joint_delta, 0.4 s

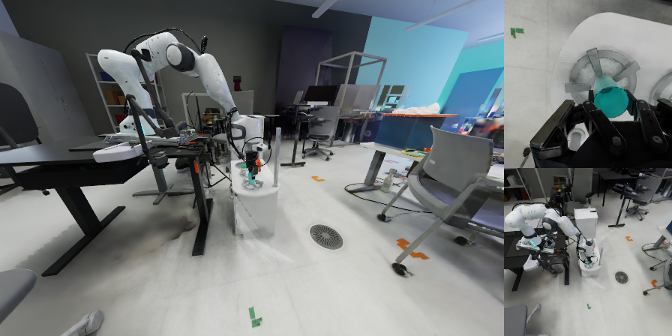R joints -15 73 -1 -84 0 157 -30, 619 -166 66, 0 0 -100, -25 97 0, 48. Camera 539 -938 453, 10 91 -39, 99 -10 0

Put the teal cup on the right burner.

R501502499503500501502468
